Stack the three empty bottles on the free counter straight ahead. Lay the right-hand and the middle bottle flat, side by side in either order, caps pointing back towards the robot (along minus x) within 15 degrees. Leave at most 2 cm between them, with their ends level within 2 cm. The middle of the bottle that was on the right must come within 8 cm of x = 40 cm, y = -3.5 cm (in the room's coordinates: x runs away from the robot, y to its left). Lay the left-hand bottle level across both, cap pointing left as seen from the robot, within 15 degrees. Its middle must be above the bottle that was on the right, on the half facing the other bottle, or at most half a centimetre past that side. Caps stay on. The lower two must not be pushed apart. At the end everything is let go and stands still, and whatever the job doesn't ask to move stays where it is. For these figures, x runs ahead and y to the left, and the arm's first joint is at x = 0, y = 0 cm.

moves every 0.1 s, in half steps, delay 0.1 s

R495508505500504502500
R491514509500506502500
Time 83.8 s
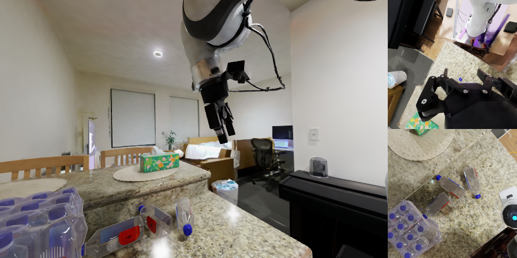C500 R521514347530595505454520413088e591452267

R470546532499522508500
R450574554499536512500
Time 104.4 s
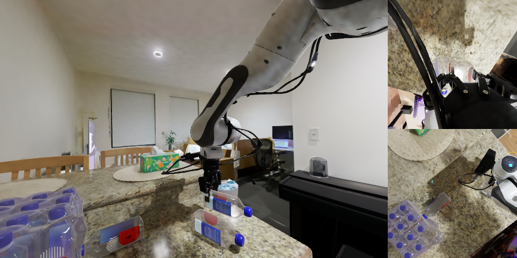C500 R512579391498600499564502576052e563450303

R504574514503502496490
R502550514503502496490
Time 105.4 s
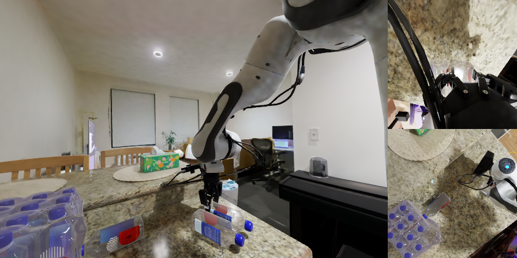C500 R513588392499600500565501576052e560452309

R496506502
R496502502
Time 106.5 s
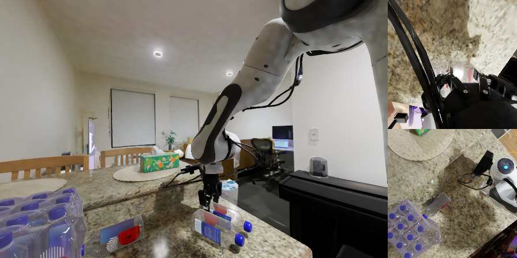C500 R512589392500600500565500576067e559453310

R502424498
R503396494
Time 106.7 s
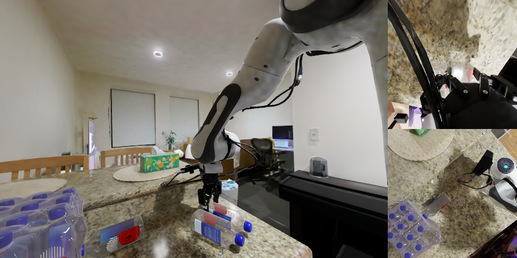C500 R512587394500600501565500576066e560452309

R488384481500490500500
R470384471500482504500
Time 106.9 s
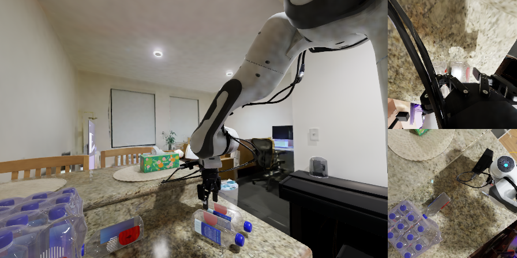C500 R511580395500600501565499576066e561451306

R428412450503458508505
R391442434505440511505
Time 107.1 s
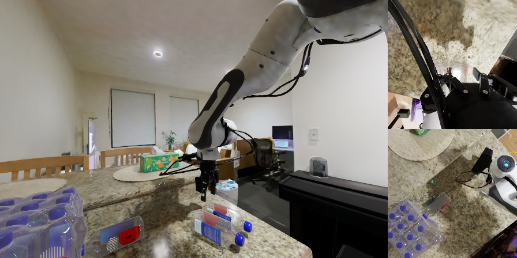C500 R507573394499600503560498580067e562450303

R359468420504424518507
R341482416503418522500
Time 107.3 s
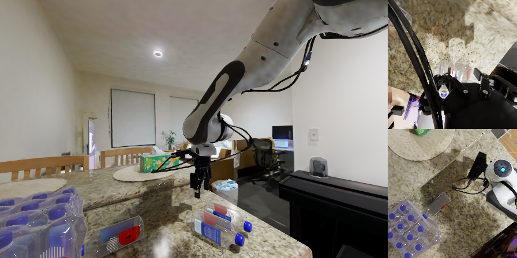C500 R497571388496600504545498589072e562450300

R336488423503414524507
R335492431501414526500
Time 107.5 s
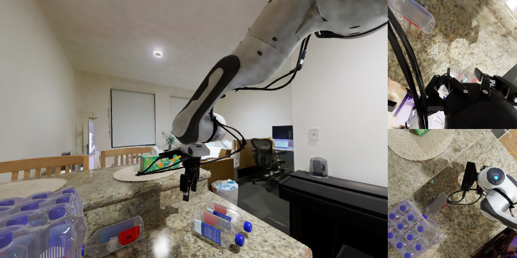C500 R484570382490599503525499597075e560450300

R333494437499414526507
R330494442497414527500
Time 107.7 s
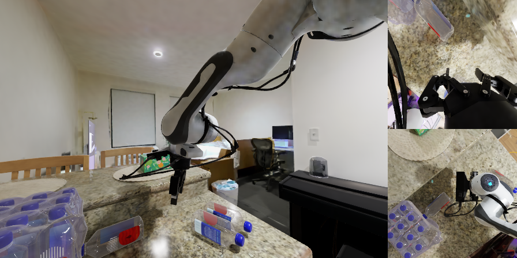C500 R472570376483599501503500600079e558451301

R328496444495414525506
R326494444493414525500
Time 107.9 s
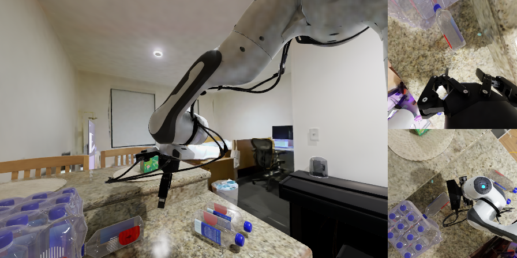C500 R460570371479598496482500598082e554452303

R343496450490424521506
R362494454488432520500
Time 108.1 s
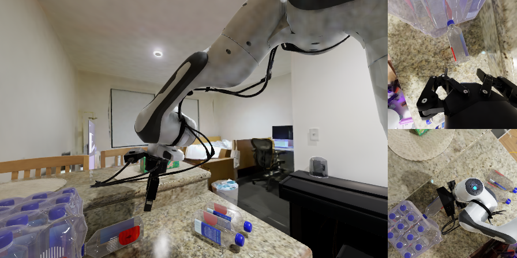C500 R448570367475596491462499593086e549454307

R403492467490450513500
R437488479489466509500
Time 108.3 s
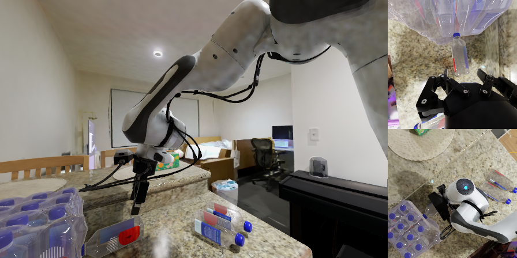C500 R439571364473595486450499587088e544457310

R468484486491480507500
R484480488493488505500
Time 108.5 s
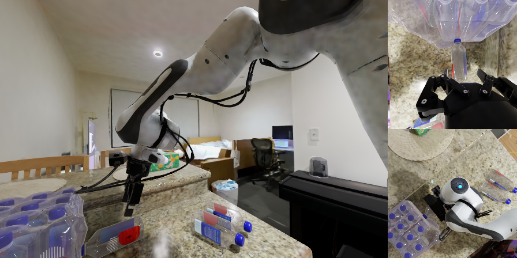C500 R436572364473595484446499584088e542458312

R492478487493492505500
R496478486493494505500
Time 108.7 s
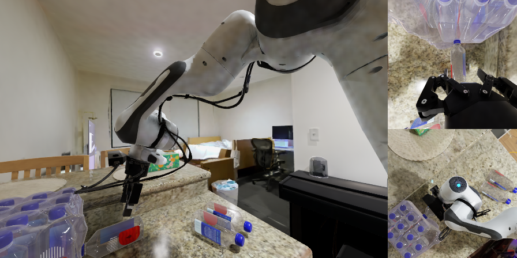C500 R435572364473595484445499583088e542459312

R496480486492494503500
R498480486492494503500
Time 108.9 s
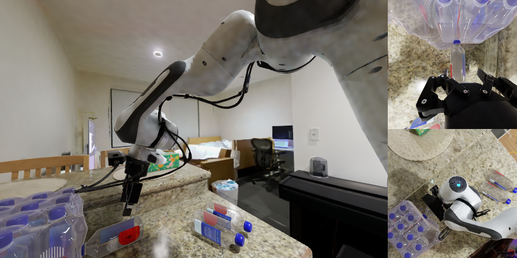C500 R435571364473595483444499583088e542459313

R499482488494494503500
R501486494
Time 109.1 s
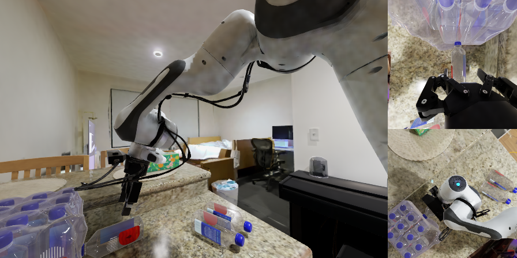C500 R434570363473594481443500582088e542459313

R504492498
R506496499
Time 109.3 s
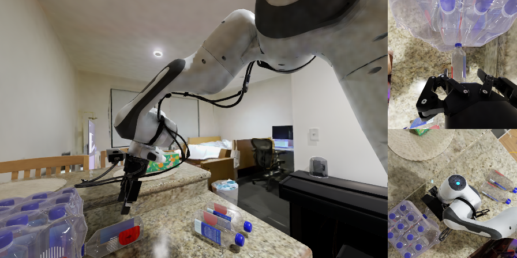C500 R434570363472594480442501582088e542459313

R506496497
R506498497
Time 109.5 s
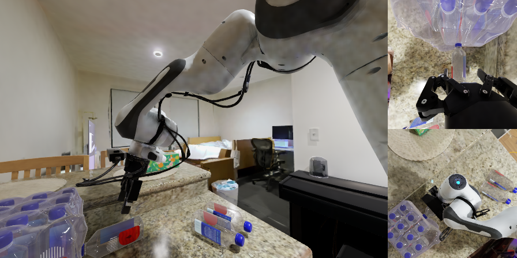C500 R434569363472594479442501582088e542459313

R504498498
R504498498
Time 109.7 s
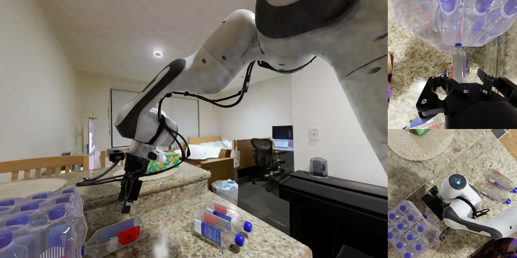C500 R434569363472594479442501582088e542459313

R504500498
R504502498
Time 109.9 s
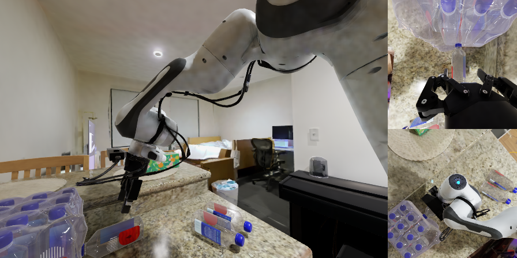C500 R434569363472594479442501582088e542459313

R504502498
R504502498
R504502498
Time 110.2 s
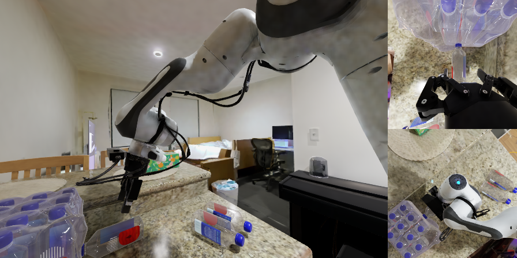C500 R434569363472594479442501581088e542459313

hold
hold
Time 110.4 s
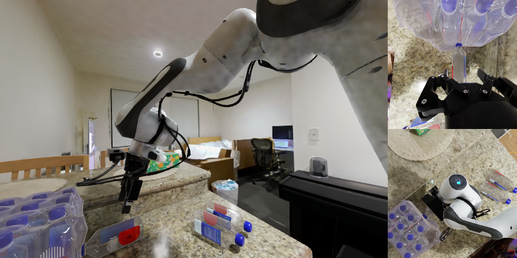C500 R435569363472594479442501581088e543458312

hold
hold
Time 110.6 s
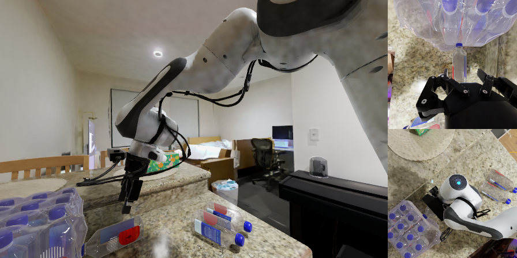C500 R435569362473594479442501581088e543458312

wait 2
R494506499
R487512493
R476538487
R463562480
R462590484
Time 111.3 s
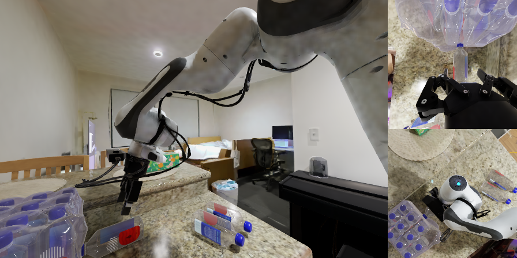C500 R434571360473594479441501581088e542459313

R465610492
R474608501
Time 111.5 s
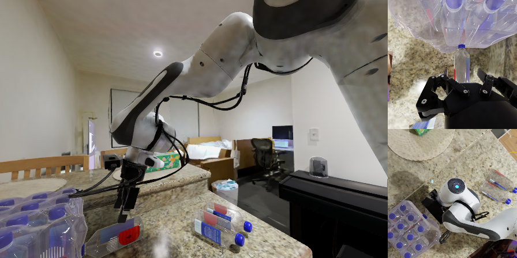C500 R433577358473594479441501581088e539461314

R479596507
R481568508
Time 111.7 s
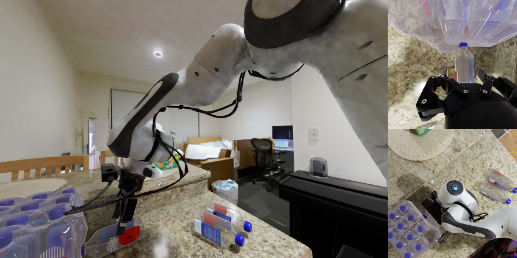C500 R432585358474594479442502582088e537463316

R481542508
R481524506502498504484
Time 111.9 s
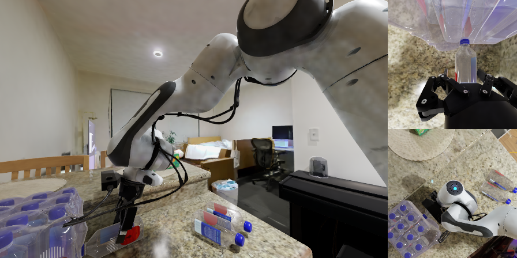C500 R433589358474594479443503582088e535464318

R481514506502498504484
R481512506502498504460
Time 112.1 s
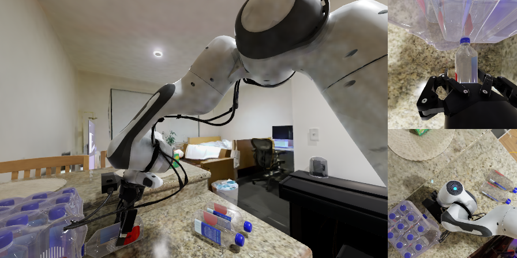C500 R433589359474594479443503582076e535465318

R481514506502498504461
R489508511502498504465
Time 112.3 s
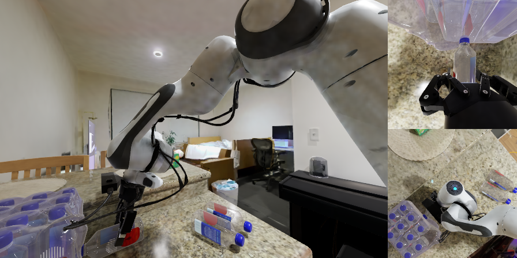C500 R433589359474594479443503582066e535465318

R498504516502498504470
R513496527502498504480
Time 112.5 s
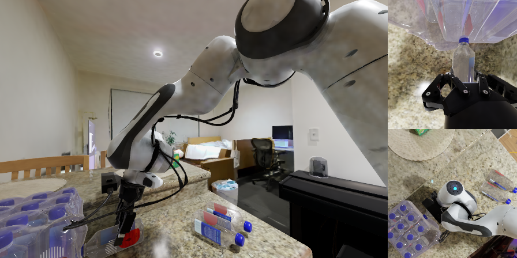C500 R432589359473594479443502582053e535465318

R528488535502498504483
R528450531502498504483
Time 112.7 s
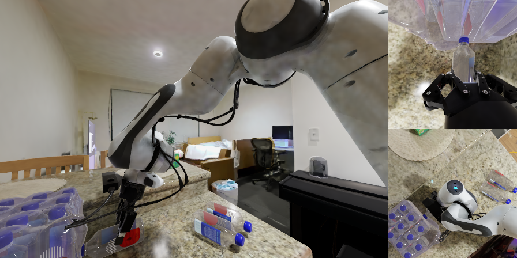C500 R433589361473594479443502582053e536464318

R525414521502498502483
R515380508
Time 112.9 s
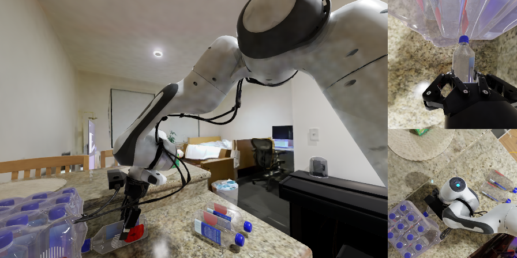C500 R435585364472594480444501583053e538463317

R510358499
R508384497
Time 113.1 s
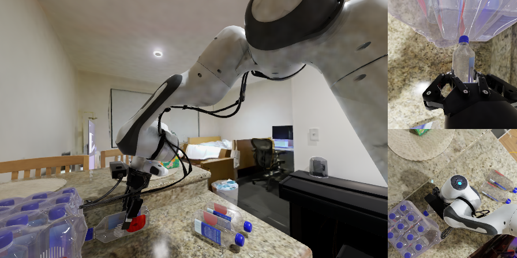C500 R436576363471594480442500582053e541460314

R506416499
R504460503
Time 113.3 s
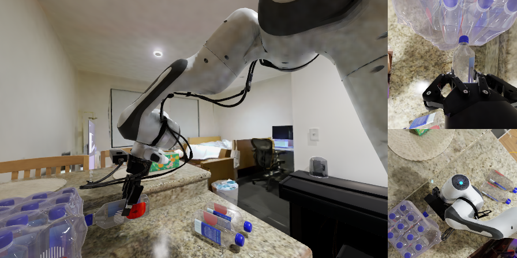C500 R436567363471594480442499581053e544457311

R503490506
R501504508
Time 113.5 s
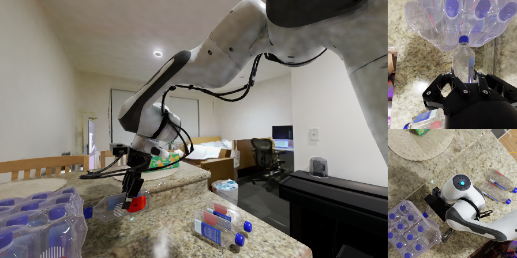C500 R436564362471594480442499581053e545456310

R499508508
R499506508
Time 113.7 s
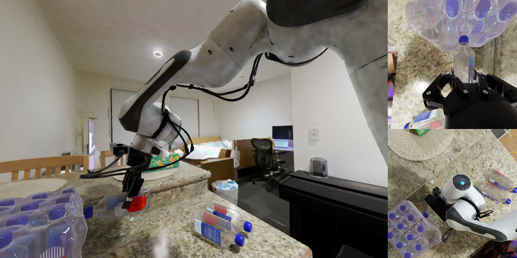C500 R437565362471594480442499581053e545456310

R499506508
R497506508
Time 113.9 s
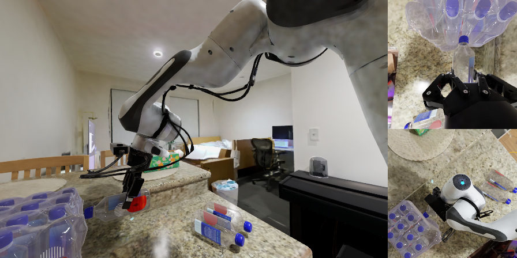C500 R437565362471594480442500582053e545456310

R495504509
R493504507
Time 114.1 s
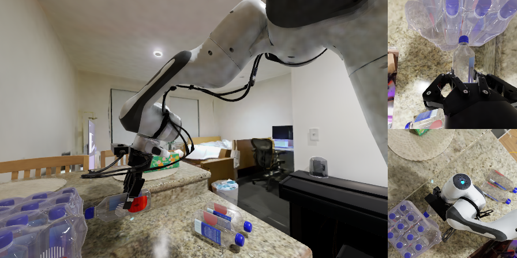C500 R437565363472594479443501582053e545457310

R493502505
R494500503
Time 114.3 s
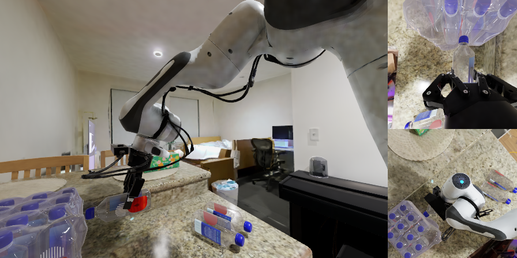C500 R437565363472594480443501582053e545457311

R496500500
hold
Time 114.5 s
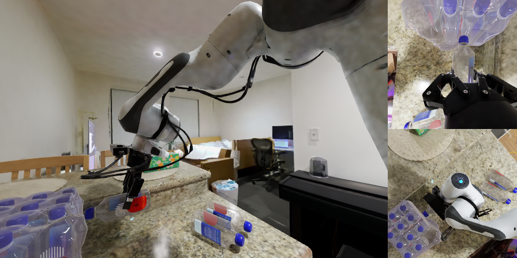C500 R436566363472594480442501582053e544457311

hold
hold
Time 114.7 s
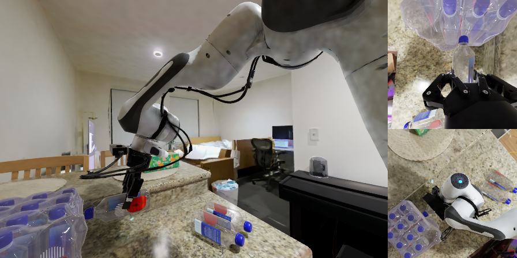C500 R436566364472594480442501582053e544457311

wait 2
R512498501
R522498501
R565498508500494500490
R608498511500490500490
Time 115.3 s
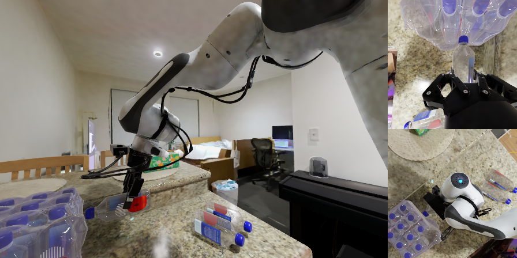C500 R438566364473594479442501582053e545457311

R655496516502484502490
R685492514500484504490
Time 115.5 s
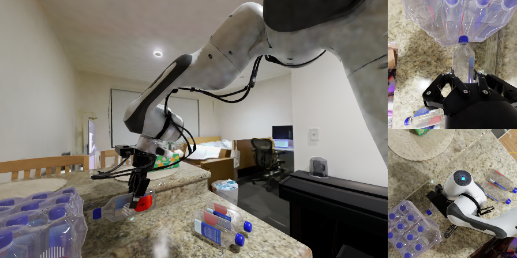C500 R446567367475595479440502580053e547456310

R696488509501482506490
R700486502501482506490
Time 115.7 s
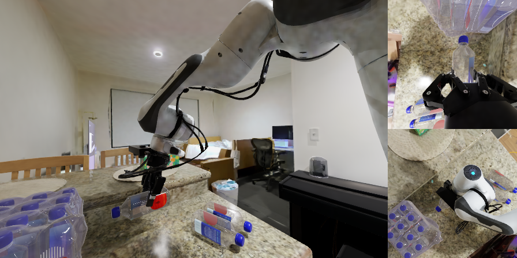C500 R460567371477595478437502577053e552453307

R697486496501482508490
R693488493499482508490
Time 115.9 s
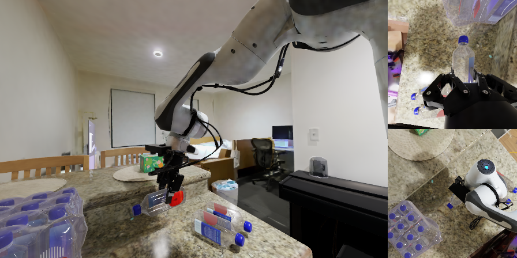C500 R474566373478595477433503575053e558451304

R687492494499482508490
R683494496501482508490
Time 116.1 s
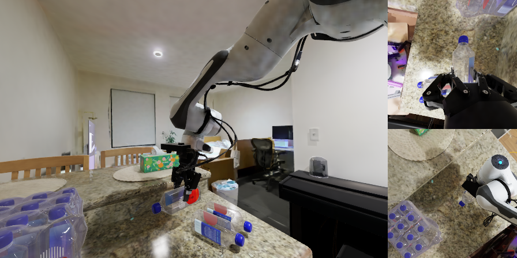C500 R488566374479594475430503572053e563450300

R665496496501484508490
R649498496503484506490
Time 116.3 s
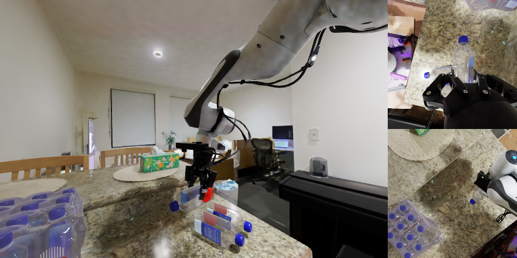C500 R501566376478594474428503570053e567449297

R606508491502486504490
R569518488504490503490
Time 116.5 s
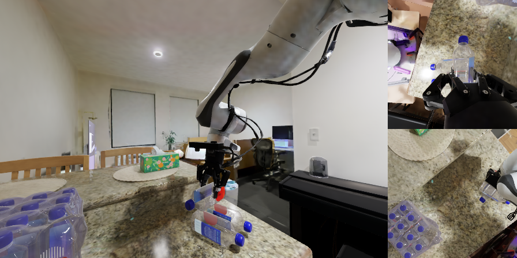C500 R511566377478594473427502568053e569448296

R534534484504492503490
R516546484504494503490
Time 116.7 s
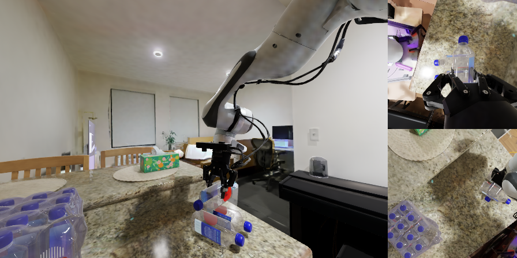C500 R514567376478594472426503567053e570448295

R509548491504494503490
R506548497506496503490
